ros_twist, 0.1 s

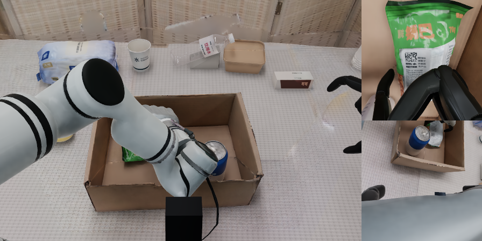R 307 -276 261, 25 58 -78, 91 14 39, 101, tips -4 77 139, -9 164 140, -18 80 87, -32 84 75, -49 86 65. L 426 60 30, 3 -17 -98, 99 17 0, 95, tips 25 72 138, 40 154 144, 31 82 79, 47 86 69, 60 82 58. Camera -65 1 689, 65 1 -76, 2 -100 0

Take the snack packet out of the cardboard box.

right_twist: {linear: {x: 0.000, y: 0.000, z: 0.000}, angular: {x: 0.00, y: 0.00, z: 0.00}}
right_gripper: {position: 0.101}
right_thumb: {thumb_x: 0.000, thumb_y: 0.000, thumb_z: 0.000}
right_index: {index_x: 0.000, index_y: 0.000, index_z: 0.000}
right_middle: {middle_x: 0.000, middle_y: 0.000, middle_z: 0.000}
right_ring: {ring_x: 0.000, ring_y: 0.000, ring_z: 0.000}
right_little: {little_x: 0.000, little_y: 0.000, little_z: 0.000}
left_twist: {linear: {x: 0.002, y: 0.004, z: -0.009}, angular: {x: 0.01, y: -0.03, z: 0.00}}
left_gripper: {position: 0.086}
left_thumb: {thumb_x: 0.000, thumb_y: 0.000, thumb_z: 0.000}
left_index: {index_x: 0.002, index_y: -0.011, index_z: 0.001}
left_middle: {middle_x: 0.000, middle_y: 0.000, middle_z: 0.000}
left_ring: {ring_x: 0.000, ring_y: 0.000, ring_z: 0.000}
left_little: {little_x: 0.000, little_y: 0.000, little_z: 0.000}
